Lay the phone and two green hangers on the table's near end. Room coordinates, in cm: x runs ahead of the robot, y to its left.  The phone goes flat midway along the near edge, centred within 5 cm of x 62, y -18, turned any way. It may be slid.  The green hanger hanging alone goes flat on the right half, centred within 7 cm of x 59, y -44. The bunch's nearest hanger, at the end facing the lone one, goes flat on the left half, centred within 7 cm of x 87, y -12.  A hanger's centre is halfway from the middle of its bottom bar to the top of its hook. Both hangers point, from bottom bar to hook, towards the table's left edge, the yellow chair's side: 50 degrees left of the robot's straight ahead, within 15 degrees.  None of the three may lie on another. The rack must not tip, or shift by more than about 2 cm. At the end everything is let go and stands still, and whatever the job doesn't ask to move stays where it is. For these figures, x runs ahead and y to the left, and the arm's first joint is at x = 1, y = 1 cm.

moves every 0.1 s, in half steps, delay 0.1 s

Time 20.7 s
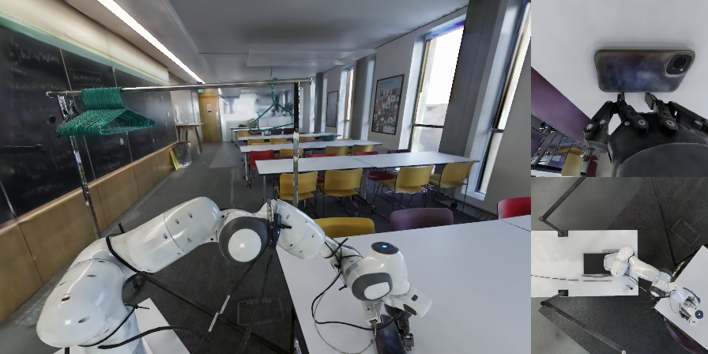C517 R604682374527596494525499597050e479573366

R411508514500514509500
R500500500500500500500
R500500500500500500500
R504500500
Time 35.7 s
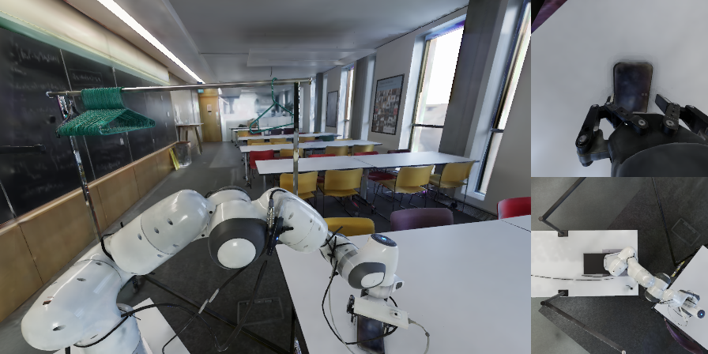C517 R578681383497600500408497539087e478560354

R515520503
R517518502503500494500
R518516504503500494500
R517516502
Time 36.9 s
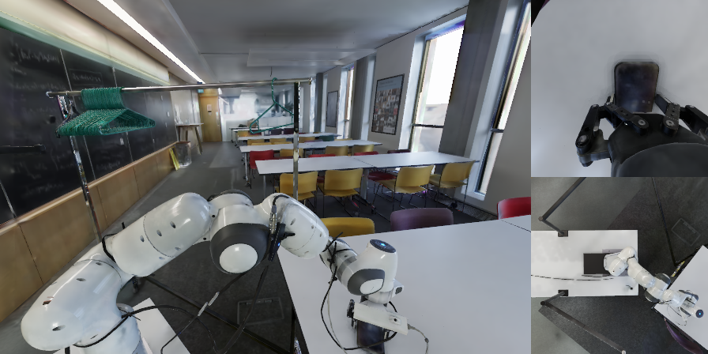C517 R580685383499600501408499540088e479562354

R504496502
R501496502
hold
hold
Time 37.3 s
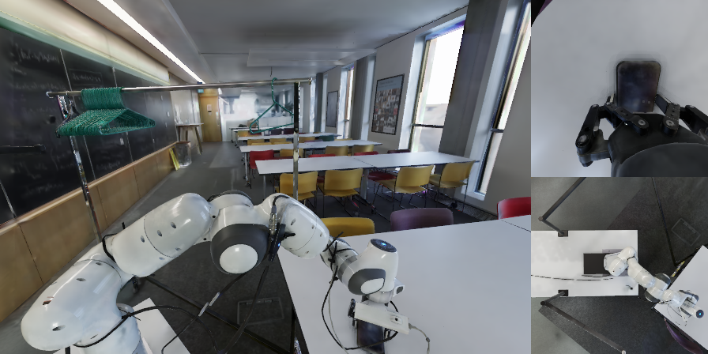C517 R580685383500600501408499540088e479563354

hold
R490498506501500502500
R480496509499504503500
R472496511499506503500
R464496514498510501500
R459494512498512501500
R452492513498512501500
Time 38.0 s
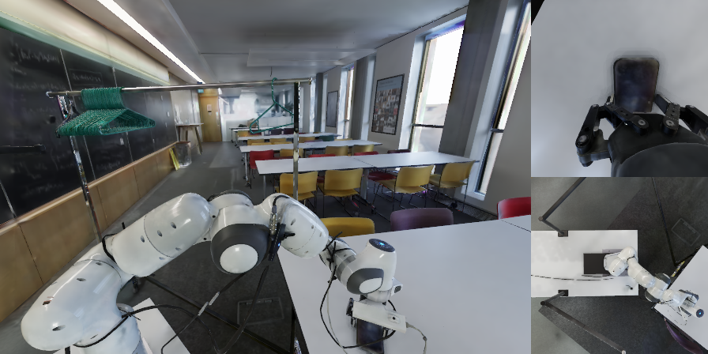C517 R579685385500600502409499541088e479562354

R445492513497512502500
R443490514498514504500
R441490513498514504500
R442490512497514502500
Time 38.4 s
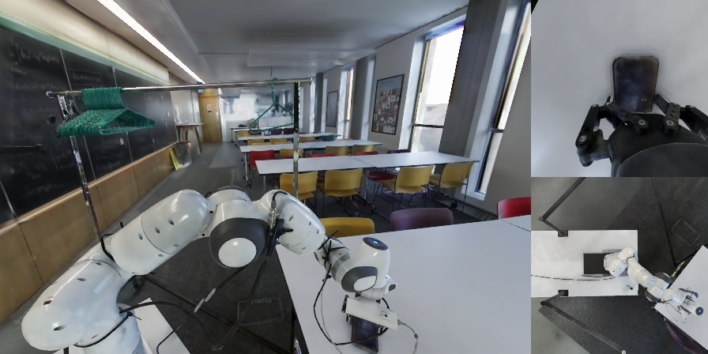C517 R576685388500600502411499545088e478559355

R441490510497514502500
R441490510497514502500
R440490509497516502500
R442490508497516502500
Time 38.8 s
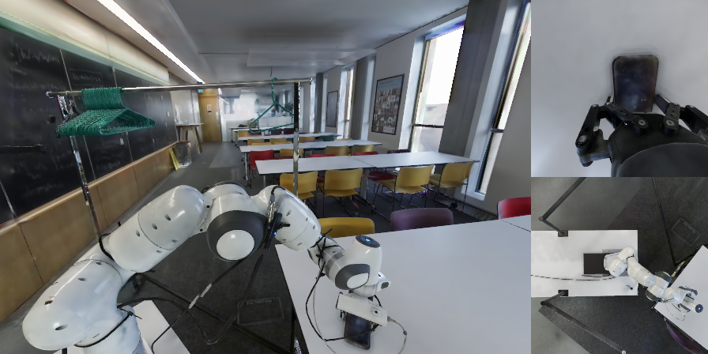C517 R571685391500600502413499549088e476556356

R444490507497516502500
R444490507497516502500
R444490507497516502500
R445490508497518502500
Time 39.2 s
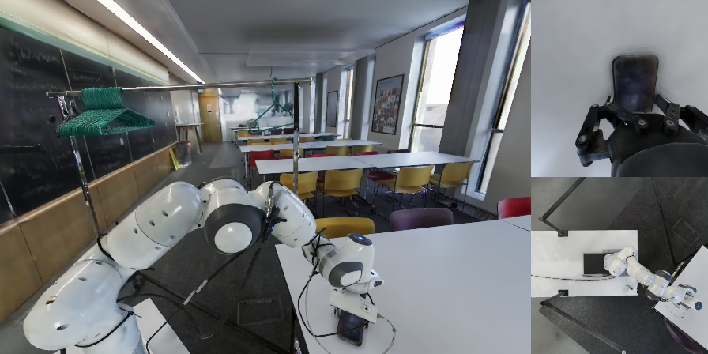C517 R567685393500600502415499553088e475553358

R447490507497518502500
R447490507498518501500
R447490507498518501500
R447490507499518503500
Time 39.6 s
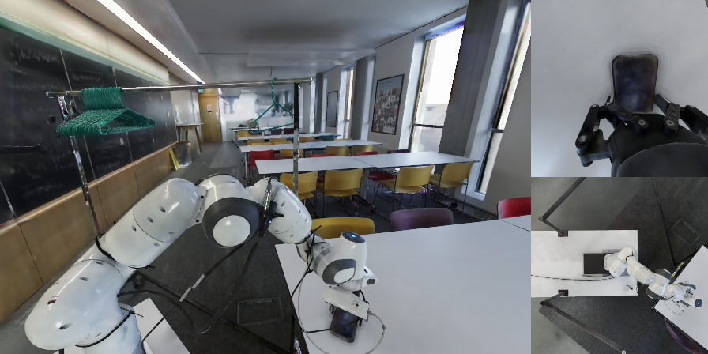C517 R563685396500600502418499557088e473551359

R448490506498518504500
R449490508498518504500
R451490507497520502500
R452490509498520501500
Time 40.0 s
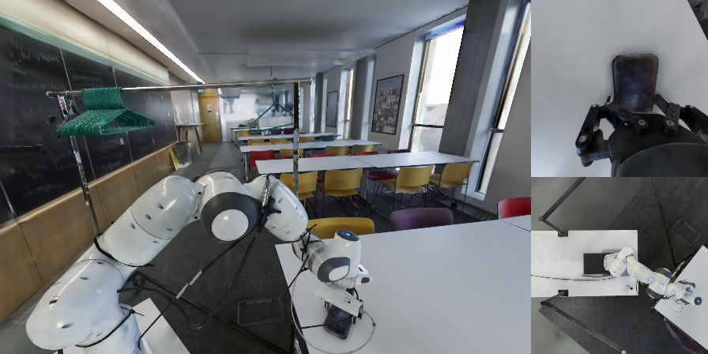C517 R559685399500600502422499562088e472549361

R454490508498518501500
R453490506498518501500
R455490505497518502500
R456490507497520502500
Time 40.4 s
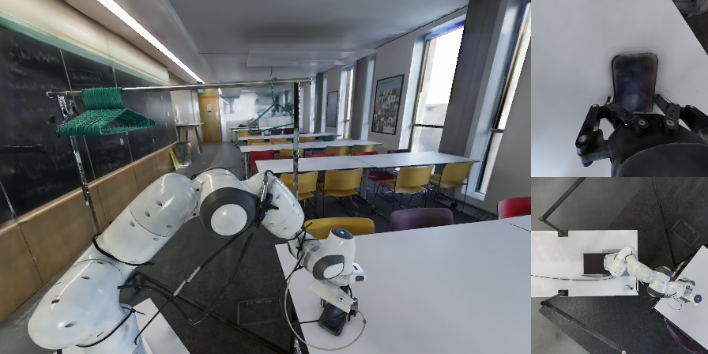C517 R556685402500600502425499566088e471548362

R456490507498520501500
R458490508498518501500
R457490506498518501500
R459490505498518501500
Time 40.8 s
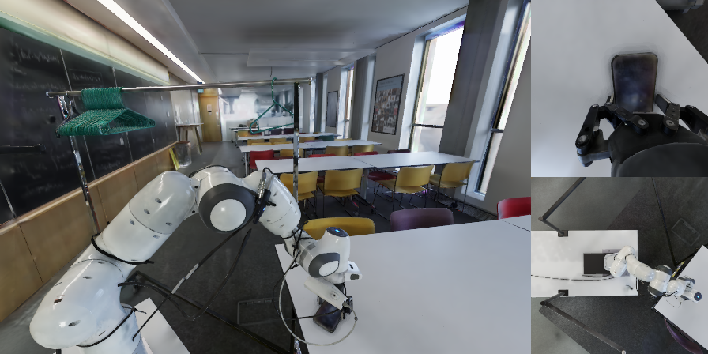C517 R553685405500600502429499571088e470547364

R459490505498520501500
R460490507498520501500
R462490506497520502500
R462490506497518502500
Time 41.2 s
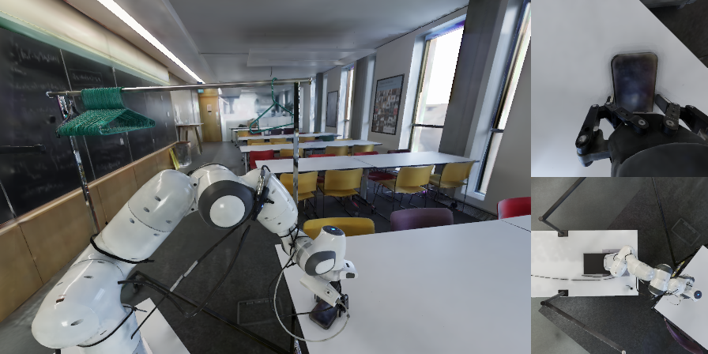C517 R551685407500600502434499575088e468546366

R462490506499518503500
R464490505499518503500
R464490505498518501500
R464492505498520501500
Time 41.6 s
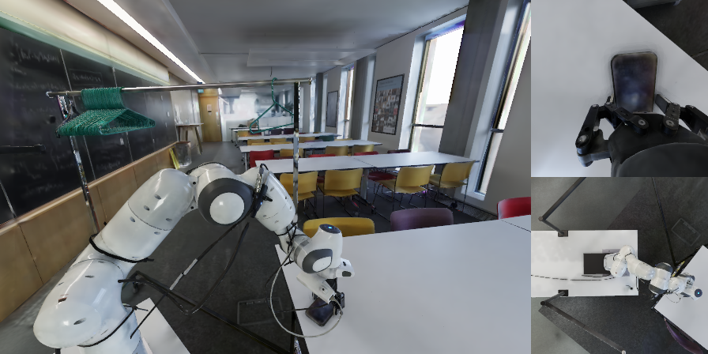C517 R549685409500600502438499578088e468546367

R465492506498520501500
R465492506498520501500
R466492505498518501500
R466492505498518501500
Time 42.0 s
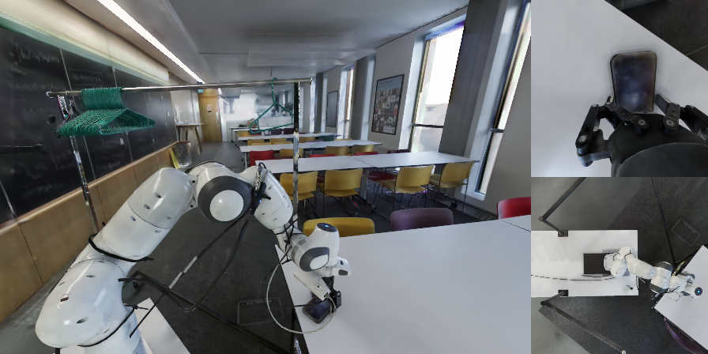C517 R547685412500600502443499582088e467545369

R466492505498518501500
R466492505498520501500
R468492504498520501500
R468492504499520503500
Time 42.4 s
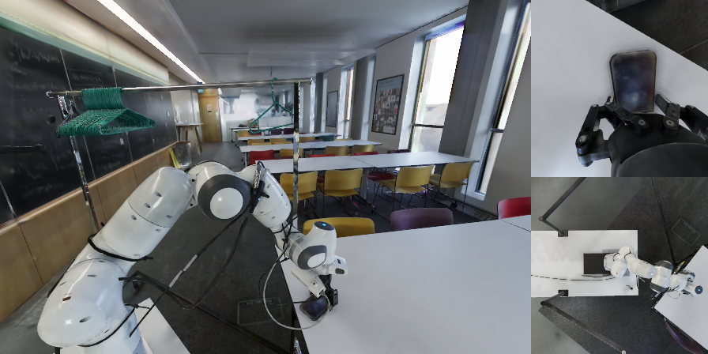C517 R546685414500600502448499585088e466545371

R468492504499518503500
R470492503498518501500
R470492503497518502500
R468492504497520502500
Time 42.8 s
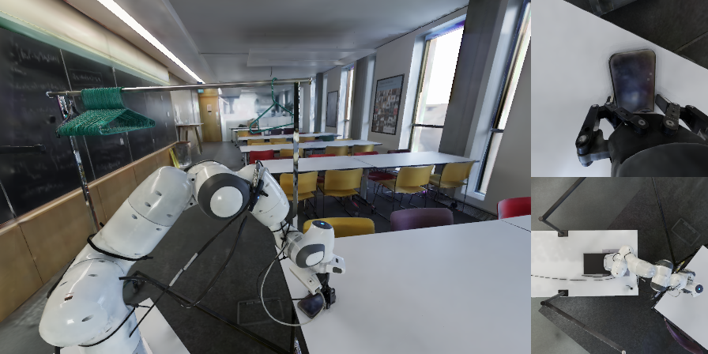C517 R545685417500600502452499588088e465545372

R469492506498520501500
R471492505499520503500
R471492502499518503500
R471492502499518503500
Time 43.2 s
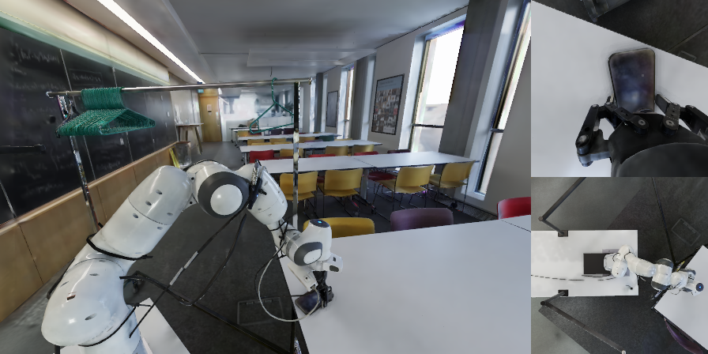C517 R543685419500600502458498591088e464545374

R471492502498518501500
R472494504497520502500
R475494500497516502500
R477492497498512501500
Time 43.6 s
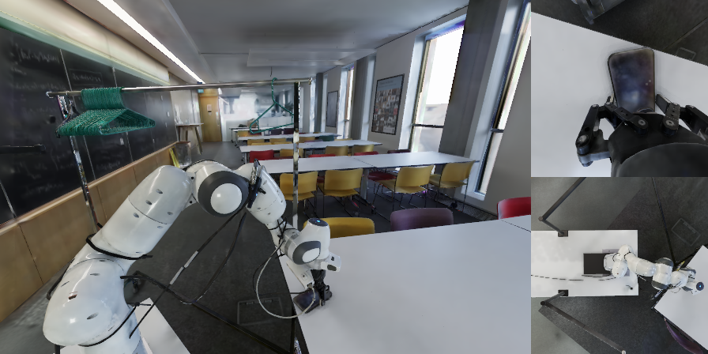C517 R542685421500600502462499593088e464545375

R479492491499510503500
R481492488499510503500
R481492488498508501500
R481492488498508501500
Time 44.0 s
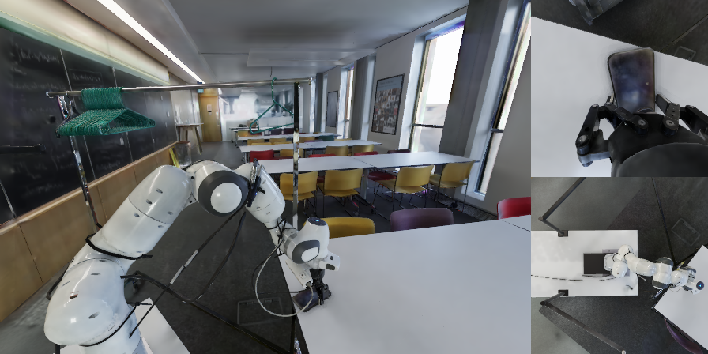C517 R542685421500600502464498593088e463544375

R482492489498506501500
R486492492
R493492495
R499494498
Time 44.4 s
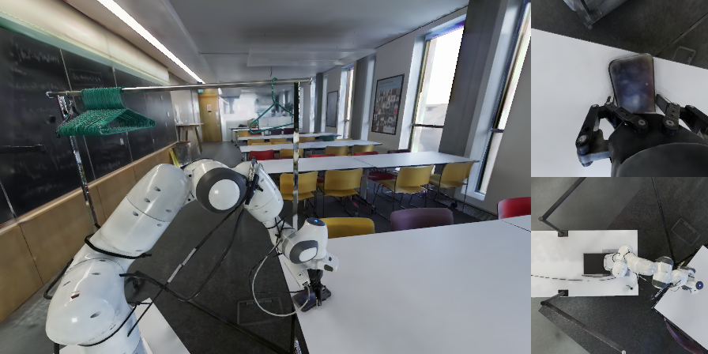C517 R539685420499600501466499594088e462543376

R503496501
R504498500
R505500501
R503502501
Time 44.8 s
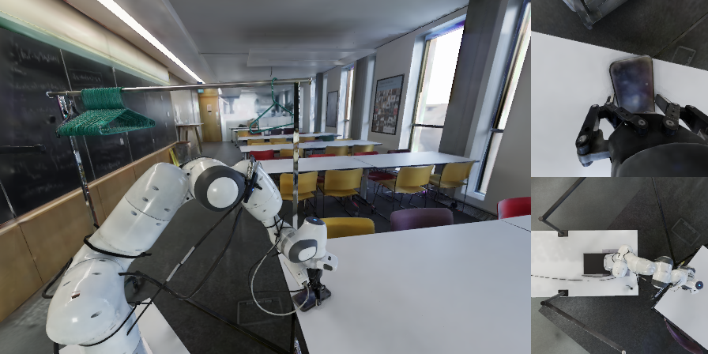C517 R539684420500600501467499594088e461541375

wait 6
R503478501
R502452499
R501408502501500502500
R494372501503498505500
R481346511510496510460
R471334521518494515460
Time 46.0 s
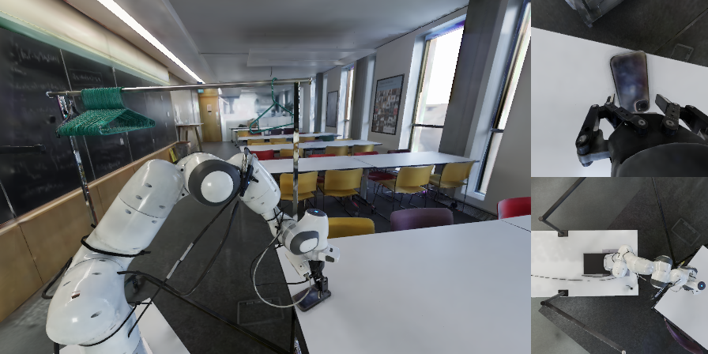C517 R542670422501600503467497594085e457536373

R460338534527492519460
R456344544533488522461
R454352552537486525470
R456356555538486527480
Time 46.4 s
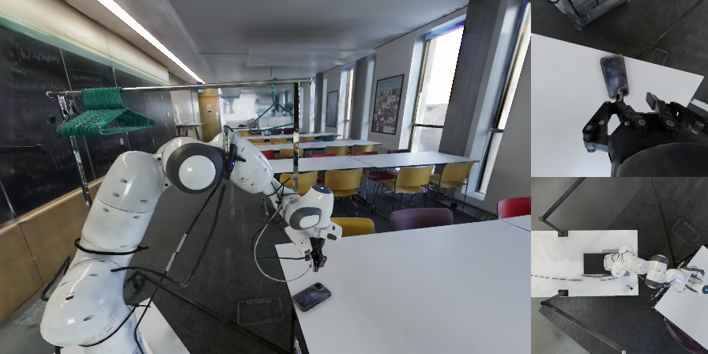C517 R537646430492598519465480591045e451527366

R461356561540486526490
R468354564542486525500
R470352565541484523500
R470350565541484523500
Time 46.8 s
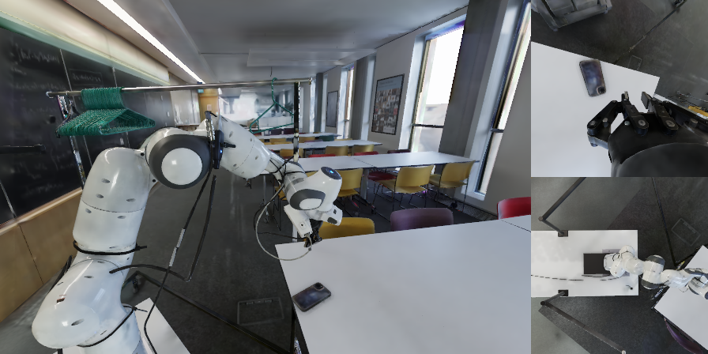C517 R532625440480591537464458583034e447522361

R471350567541484523500
R473350566543486524500
R475350565543486524500
R477350564543486524500
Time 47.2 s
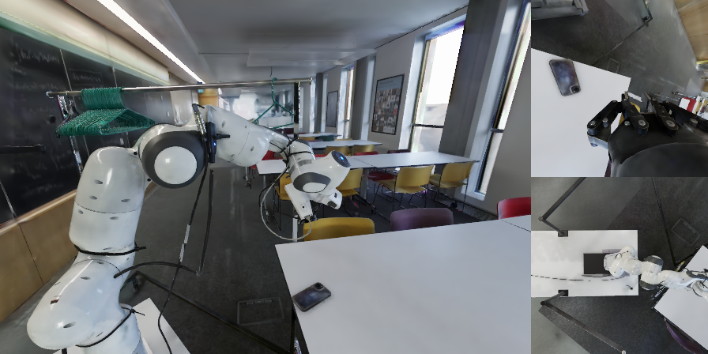C517 R527604451468578554466438570035e446521359

R477348564542484522500
R479348565542484522500
R481350564542484522500
R484352564545486523500
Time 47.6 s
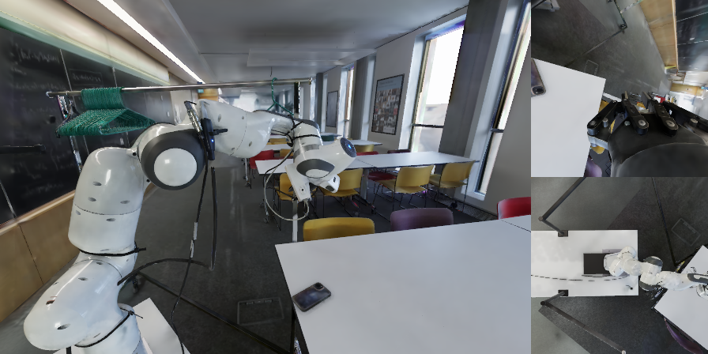C517 R521581462458562566469422554035e447521358

R486354563546486524500
R487354562544486525500
R489352562544484525500
R491350561544486525500
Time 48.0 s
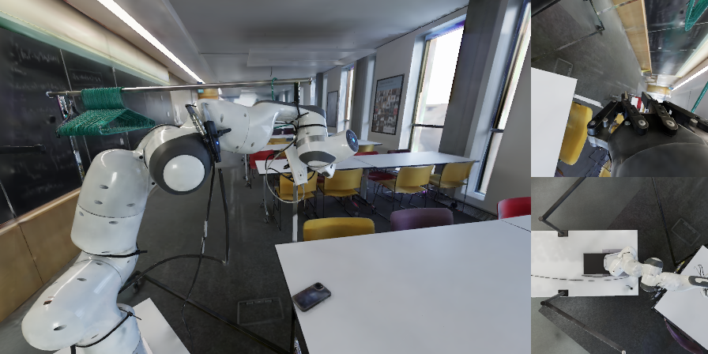C517 R517560473448542575476409534035e450523358

R491346558543486526500
R490346556543486526500
R492352551542486525500
R494358547539486524500
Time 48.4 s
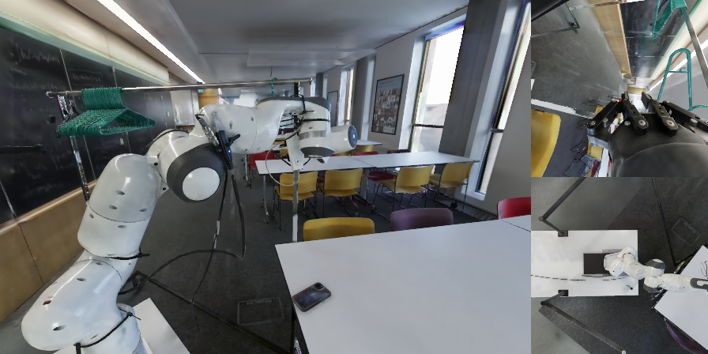C517 R512538484441519578485402513035e455528360

R499384535532488521500
R503406526526490517500
R510440510518492511500
R513462499511494507500
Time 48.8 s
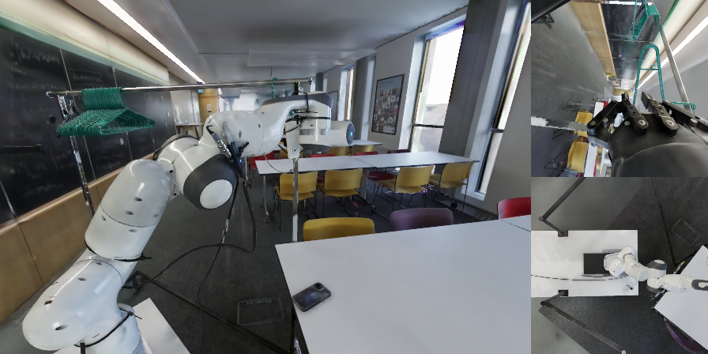C517 R510525490437505578492400499035e458532363

R516476491507496505500
R514482488505496504500
R514484488505496504500
R511484487503496505500
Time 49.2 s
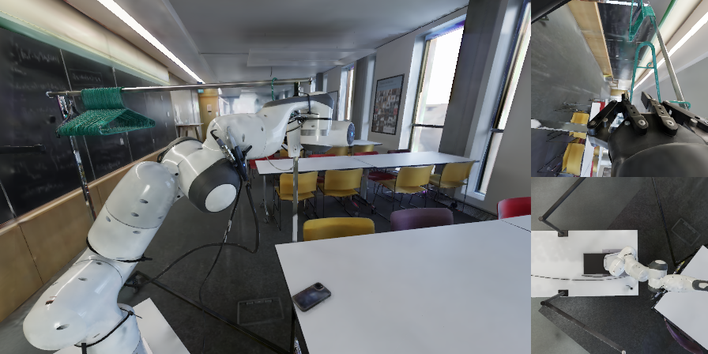C517 R510523490437503577492400497035e460534364

R510486490
R508492493
R505494497
R502498499
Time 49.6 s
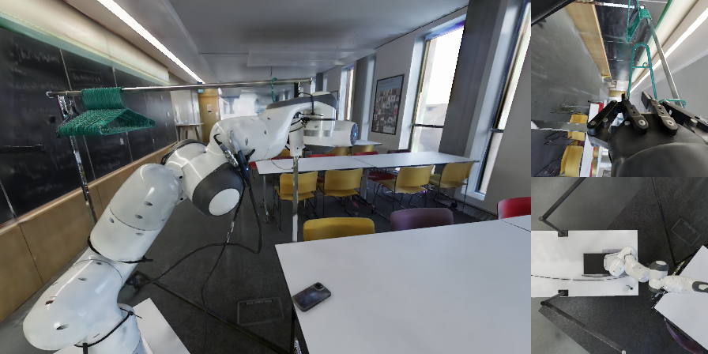C517 R512522489436500577495400496035e461535364

hold
hold
R497502502
R497502502
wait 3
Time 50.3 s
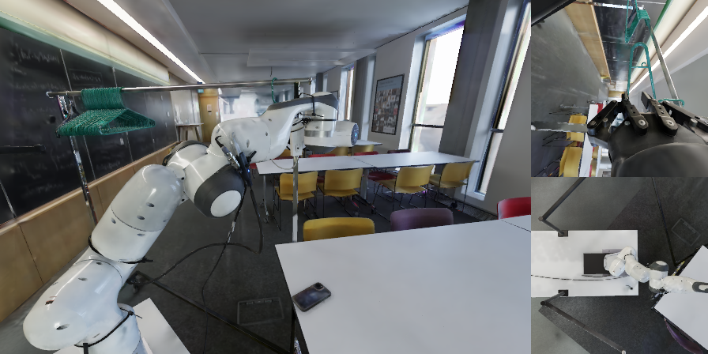C517 R512521489435500576495400495035e461536365

hold
R482504508
R462506517
R436508529499498498500
R419510539
R430510535
R437510538499506498500
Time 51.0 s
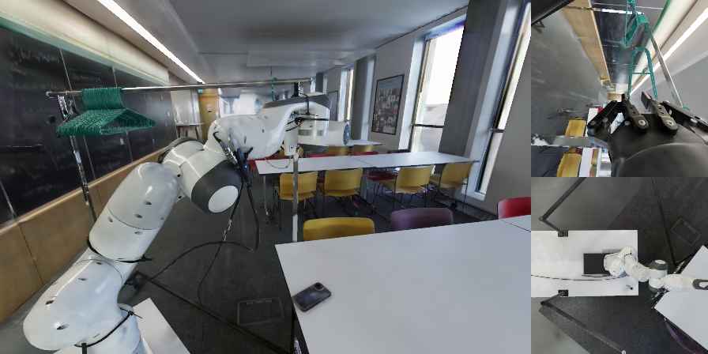C517 R502521494432500573496400496035e459533365

R442512540500506500500
R451512539502506499500
R459512537501506497500
R475510526501508497500
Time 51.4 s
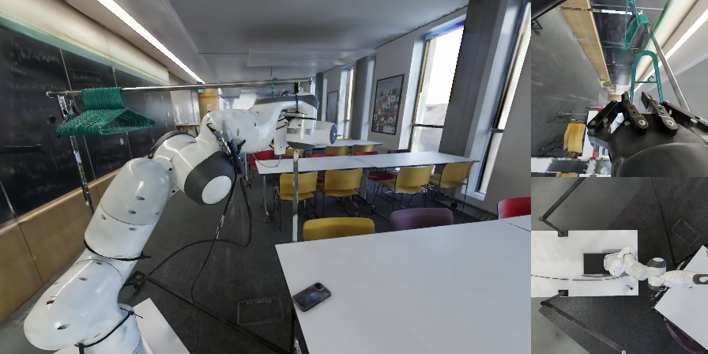C517 R494522500432500573497400496035e455530365

R487506514501508497500
R497504506502508496465
R501504502503506498465
R501504502503506498468
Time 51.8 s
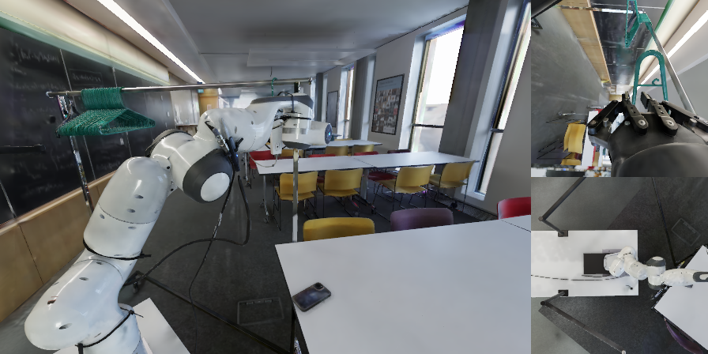C517 R492522501432500573496400497022e454529366

R501506502503506498478
R502506499501506497488
R501504497499504498492
R500502496499502498492
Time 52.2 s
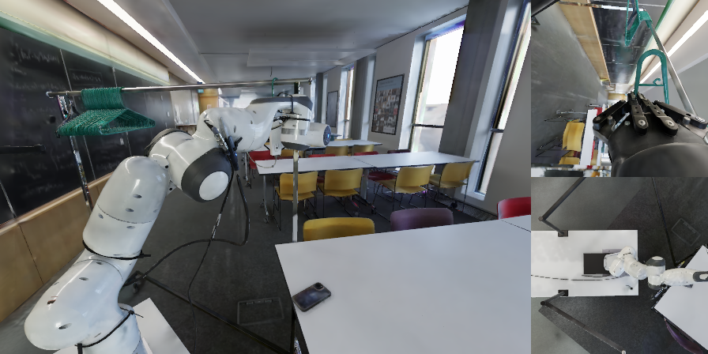C517 R492522502434499575496400495008e453528365

R500502496500502500492
hold
hold
hold
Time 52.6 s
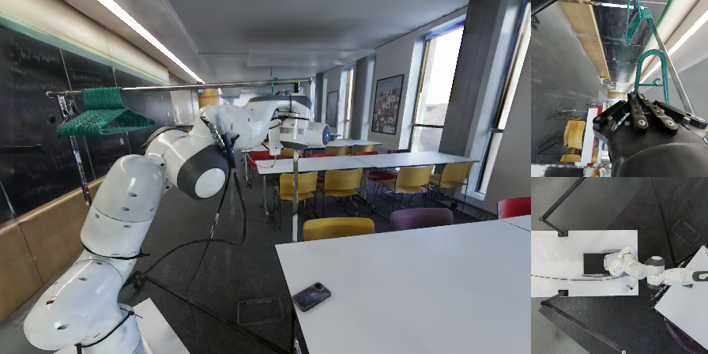C517 R492522501435500576495400495008e452527365

hold
R500486500
R500468500
R500448500
R500428500
R501422502
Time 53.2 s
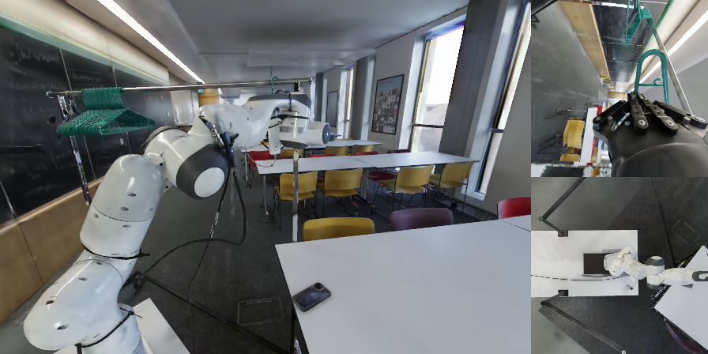C517 R492519501435500576495400495008e452526365

R499428503
R500450504
R501468506
R499482507
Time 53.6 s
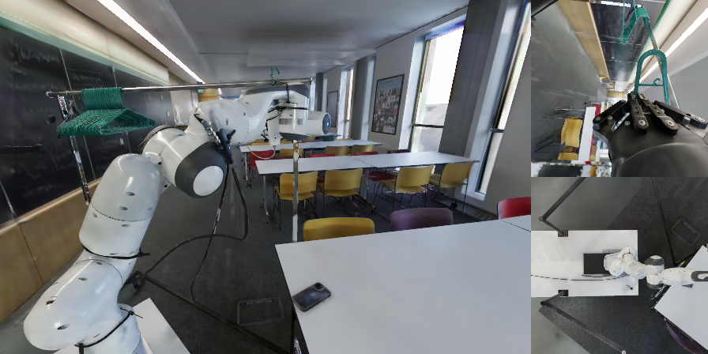C517 R492512500436499576495400495008e451526365

R499486507
R499488507
R501488506
R503488505
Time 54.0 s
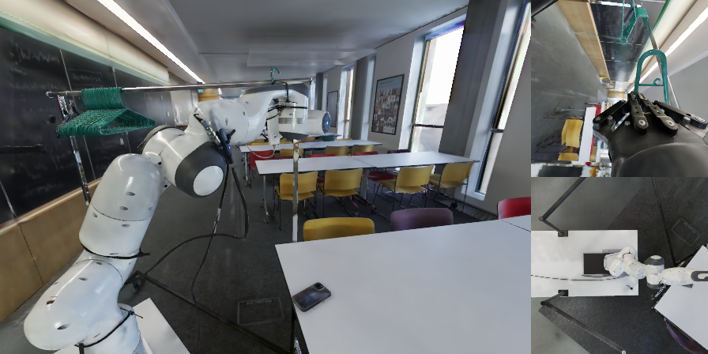C517 R492512501435500576495400496008e451526365

R505488504
R508490502
R506494499
R503498498
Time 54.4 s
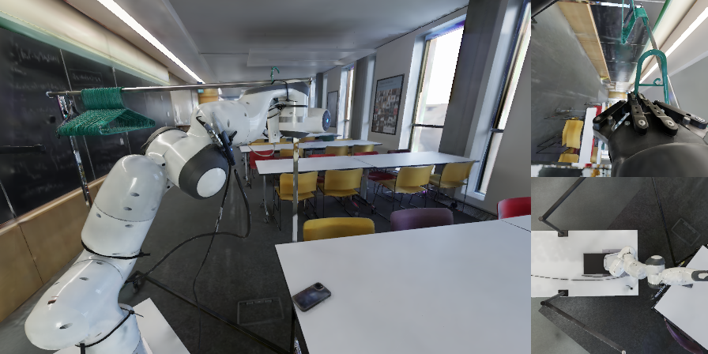C517 R492510502435500576496400496008e452527366

hold
R496500498
R495498499
R495498499
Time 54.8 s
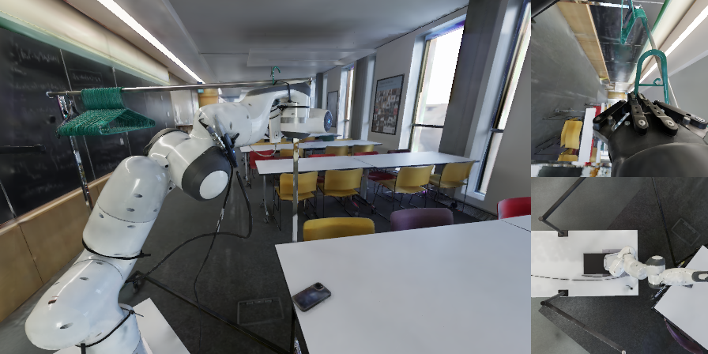C517 R493510502434499575496400495008e453528366

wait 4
R483502478
R468502456
R453504434
R445508419498504497492
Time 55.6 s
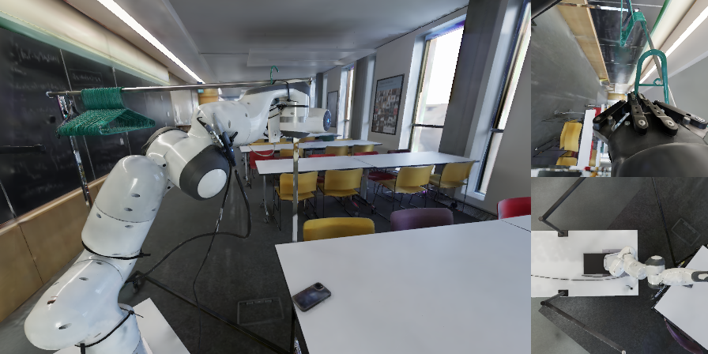C517 R490509498433499574497400495008e450525364

R436516412495506496492
R451522434495508496492
R449538439493510495492
R448550440493512495492
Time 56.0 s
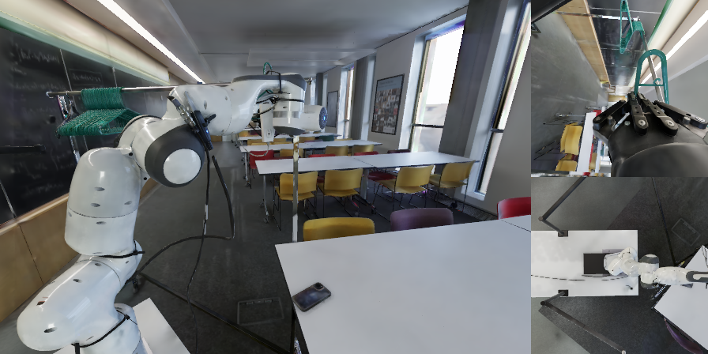C517 R482509488432501573495400497008e440517357

R444558433492512493492
R456550442492514493492
R456556440491516492492
R455560438490516490492
